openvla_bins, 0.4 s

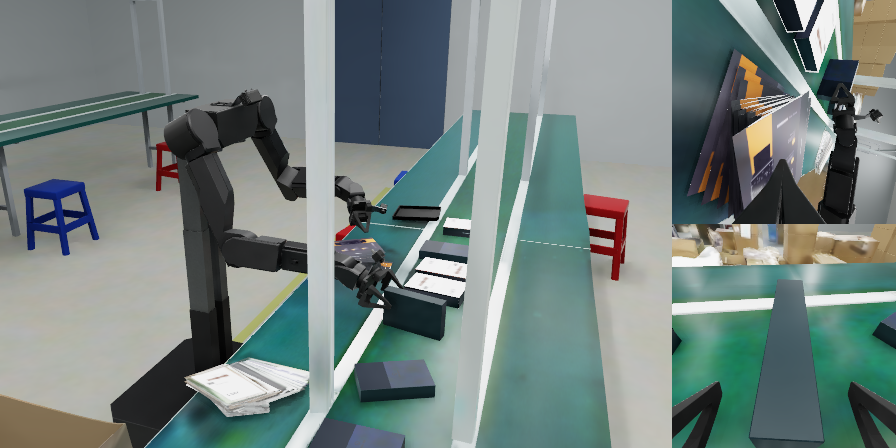R 162 206 1636, 82 47 -33, -49 27 -83, 98. L 103 20 2051, 22 76 -61, 13 -65 -75, 0. Camera 832, 0 -94 -34

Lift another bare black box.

129 128 128 130 128 129 247 129 130 129 129 127 127 0
